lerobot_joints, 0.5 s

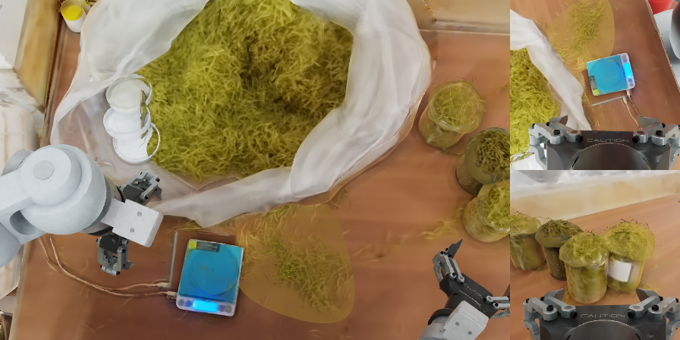R joints -95 28 31 143 76 -5 77, 367 -394 103, 72 -46 -52, -53 -85 1, 101. L joints 101 31 -93 -124 -37 41 75, 330 155 241, 7 -16 -98, -95 27 -11, 101. Camera 133 -27 1250, 29 3 -96, 10 -100 0
{"right_j1.pos": -95.0, "right_j2.pos": 27.7, "right_j3.pos": 31.1, "right_j4.pos": 143.4, "right_j5.pos": 76.2, "right_j6.pos": -4.9, "right_j7.pos": 76.5, "right_grip.pos": 100, "left_j1.pos": 101.0, "left_j2.pos": 30.7, "left_j3.pos": -92.7, "left_j4.pos": -123.7, "left_j5.pos": -37.0, "left_j6.pos": 41.5, "left_j7.pos": 75.2, "left_grip.pos": 100}

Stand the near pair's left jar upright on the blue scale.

{"right_j1.pos": -76.2, "right_j2.pos": 43.5, "right_j3.pos": 13.9, "right_j4.pos": 139.9, "right_j5.pos": 67.2, "right_j6.pos": -13.5, "right_j7.pos": 87.3, "right_grip.pos": 100, "left_j1.pos": 98.9, "left_j2.pos": 45.7, "left_j3.pos": -88.6, "left_j4.pos": -123.1, "left_j5.pos": -45.3, "left_j6.pos": 39.6, "left_j7.pos": 67.8, "left_grip.pos": 100}
